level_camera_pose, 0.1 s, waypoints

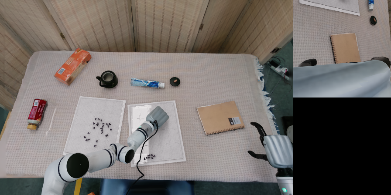R 402 679 132, -43 77 48, 3 -52 86, 103, tips -17 69 145, -20 159 147, -29 79 93, -42 84 75, -56 85 63. L 49 866 251, 14 98 -10, 69 -2 73, 10, tips 5 99 111, 25 114 141, 24 81 82, 39 86 72, 57 83 68. Camera 875, -2 91 42, 100 2 0
R600670283457577548503448586103t500500500i500500500m500500500r500500500l500500500 L512717313514598490569498573010t500500500i500500500m500500500r500500500l500500500

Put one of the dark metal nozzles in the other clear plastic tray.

L513717313514598490569498573005
